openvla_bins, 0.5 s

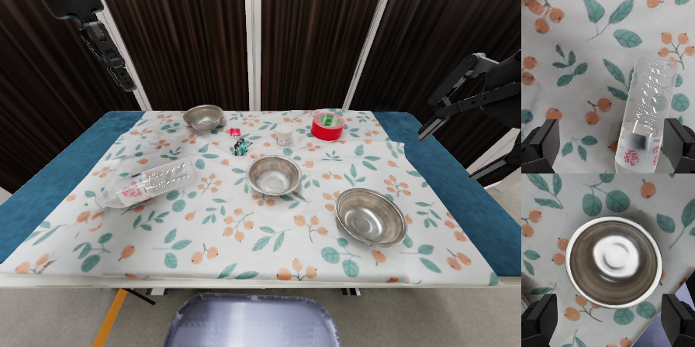R 257 -30 254, -14 59 80, 50 74 -46, 67. L -277 -186 386, 18 72 67, 65 42 -63, 67. Camera 384, 0 -68 -73

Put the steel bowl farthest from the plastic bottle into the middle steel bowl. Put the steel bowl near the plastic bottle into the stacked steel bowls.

134 144 140 138 103 110 180 127 116 169 120 106 92 183
